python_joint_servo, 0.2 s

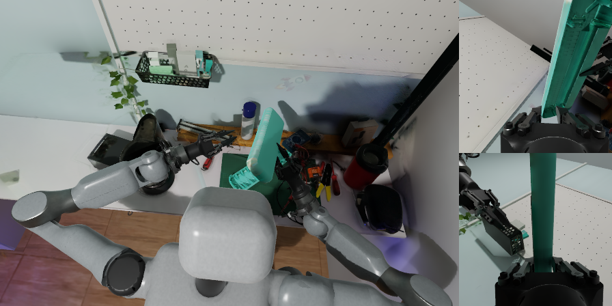R joints 61 -4 -118 128 3 27 43, 441 -166 354, 62 59 52, 5 -69 73, 29. L joints 146 23 -120 -125 -34 -2 -2, 466 -19 373, 48 -87 11, -44 -34 -83, 26. Camera -114 -40 1119, 56 3 -83, 9 -100 2
right.servo_j([1.058, -0.063, -2.054, 2.230, 0.046, 0.475, 0.750])
right.gripper.move(0.029)
left.servo_j([2.546, 0.410, -2.099, -2.185, -0.601, -0.037, -0.027])
left.gripper.move(0.026)

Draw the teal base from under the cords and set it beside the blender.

right.servo_j([1.041, -0.160, -2.051, 2.220, -0.034, 0.482, 0.723])
right.gripper.move(0.000)
left.servo_j([2.518, 0.409, -2.094, -2.166, -0.611, -0.024, 0.070])
left.gripper.move(0.027)
